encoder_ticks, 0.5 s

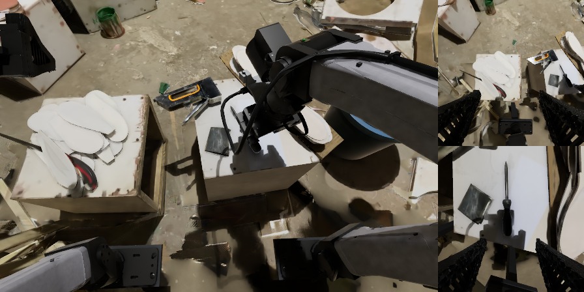R joints 24 91 65 -57 0 0, 276 -110 86, 12 5 -99, 39 -92 0, 79. L joints 13 76 98 -84 7 10, 274 274 307, 47 -1 -88, 1 -100 1, 94. Camera 43 7 545, 39 -3 -92, -4 -100 2
2318,3082,2785,1405,2047,2052,79,2193,2918,3168,1094,2123,2159,94

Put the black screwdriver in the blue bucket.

2328,3123,2742,1487,2042,2039,68,2193,2918,3168,1094,2123,2159,94
